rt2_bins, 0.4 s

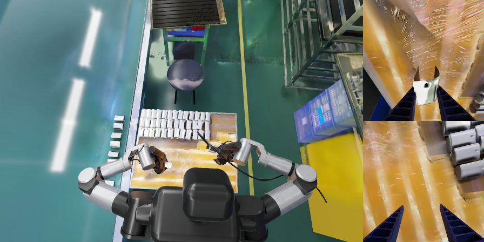R 299 -142 104, 10 39 -91, 97 -26 0, 62. L 228 155 85, -1 -25 -97, 100 -3 0, 34. Camera 68 48 1319, 34 2 -94, 4 -100 -1

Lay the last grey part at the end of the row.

0 128 128 128 128 128 128 100 129 144 128 128 128 128 188
